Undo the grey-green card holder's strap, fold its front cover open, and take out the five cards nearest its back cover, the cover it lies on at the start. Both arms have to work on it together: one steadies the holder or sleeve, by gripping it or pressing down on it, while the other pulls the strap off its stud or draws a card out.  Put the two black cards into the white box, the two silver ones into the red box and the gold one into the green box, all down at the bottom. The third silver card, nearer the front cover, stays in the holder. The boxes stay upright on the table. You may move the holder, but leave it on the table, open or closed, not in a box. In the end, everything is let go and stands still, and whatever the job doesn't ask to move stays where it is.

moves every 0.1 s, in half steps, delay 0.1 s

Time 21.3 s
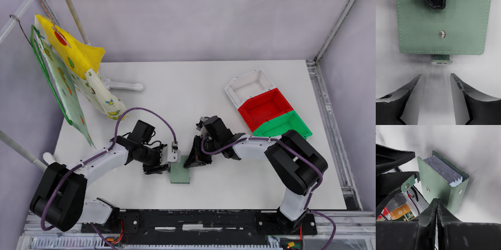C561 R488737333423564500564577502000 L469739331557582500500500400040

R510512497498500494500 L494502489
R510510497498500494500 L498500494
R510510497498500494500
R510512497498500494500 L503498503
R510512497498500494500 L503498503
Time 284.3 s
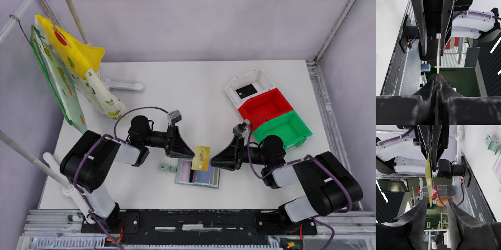C561 R511707327401503514503600499029 L499704332599501485501400500000

R497490503
R497492505
R499496504
R499498504
hold
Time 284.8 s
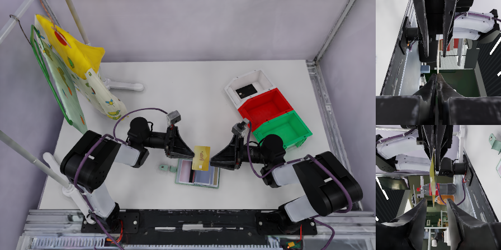C561 R510706327401502513502600500029 L499704332599500487500400500000

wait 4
R492498502
R484498503
R480496504
R485498505
R486502509
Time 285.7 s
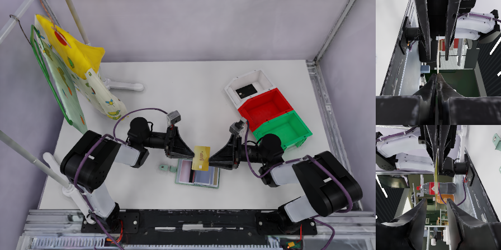C561 R508705326401501511502600502029 L499704332599500487500400500000

R486504509497504497500
R482502508
R482502508
R487504506497504499470
R494506506497504499470
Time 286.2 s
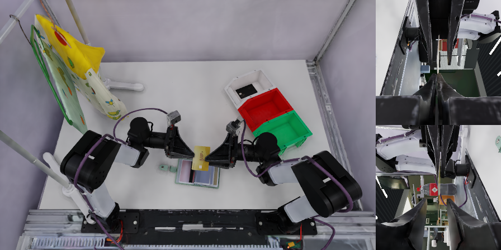C561 R505704327401502511502600501024 L499704332599500487500400500000

R497506505497504499481
R498500507
R498500507
R498500507
R497500505
R497500505
R497498505
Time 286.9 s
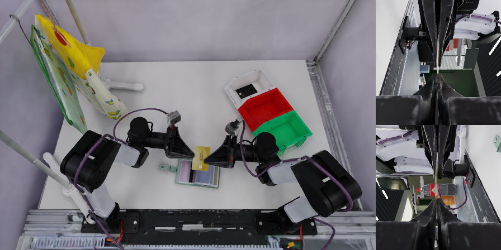C561 R505705327401503511503600500001 L499704332599500487500400501000

R500498506
R499498504
R499498504
R499498504
R499498504
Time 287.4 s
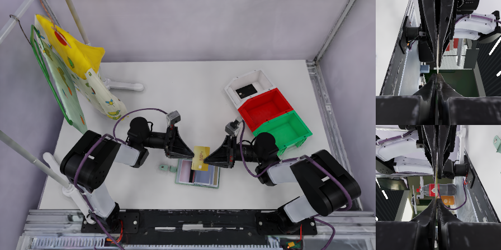C561 R505705327401503511503600500001 L499704332599500487500400501000

R499498504
R499498504
R501498504
R501498504
R501498504
R501498504
R501498504
R501498504 L502500499500500500526
R501498504 L502500499500500500526
L502500499500500500522
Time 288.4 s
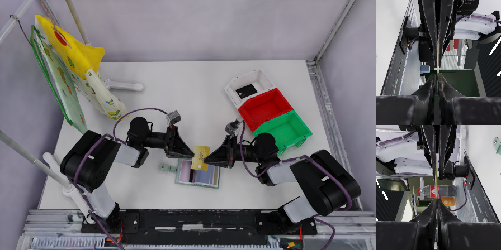C561 R505704328401502514502600500001 L499705332599500486500400500014

R500506487499492496500 L497498505
R500510481496488495500 L496498508
R500510481496488495500 L496498508
R501508483497490497500 L497498505
R501506485499490498500 L497498505
